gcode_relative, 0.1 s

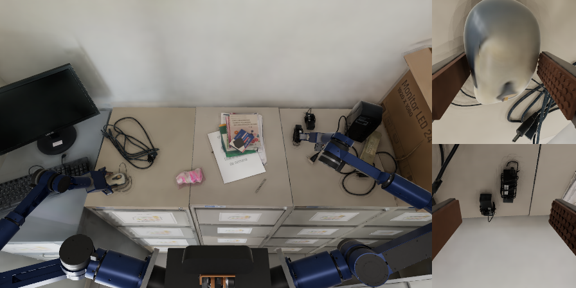R 527 -416 197, 57 -7 -82, 12 99 -1, 74. L 388 495 38, 43 -12 -90, 86 36 36, 60. Camera -91 -1 1134, 53 1 -85, 1 -100 -1

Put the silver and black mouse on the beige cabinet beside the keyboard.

T1 G91 G1 X0.0 Y0.0 Z0.0 A0.0 B0.0 C0.0 S75.4
T2 G91 G1 X-0.6 Y-0.1 Z-0.1 A-0.1 B-0.1 C0.3 S72.0
